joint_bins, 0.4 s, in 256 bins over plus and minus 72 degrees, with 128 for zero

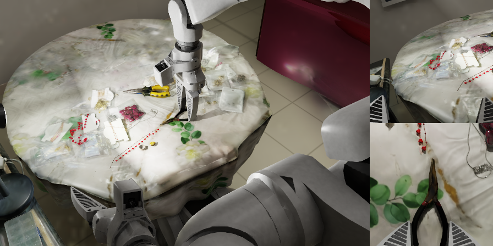R joints 28 -10 -135 -75 63 -38 52, 555 -79 17, -1 1 -100, 100 1 -1, 45. L joints 167 41 -21 -166 -24 21 31, 357 253 102, 92 -2 -39, -13 -96 -26, 119. Camera -132 322 772, 61 -35 -71, -50 -87 0

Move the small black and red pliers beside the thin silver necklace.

130 128 128 127 128 128 129 122 128 128 128 128 128 128 128 253
